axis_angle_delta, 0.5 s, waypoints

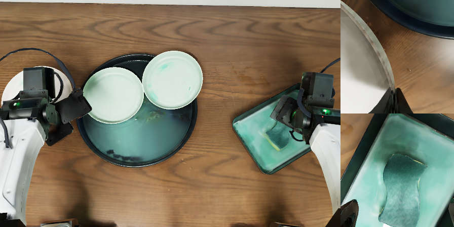R 317 -319 114, 36 -21 -91, -50 -86 0, 84. L 283 308 130, 24 19 -95, -75 -58 -31, 3. Camera 29 16 901, 35 0 -94, 2 -100 1

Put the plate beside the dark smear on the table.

right gripper: 8.4
left position: 1.7 10.7 -5.6; rotation: 0.01 0.47 -0.89 3.0; gripper: 0.0
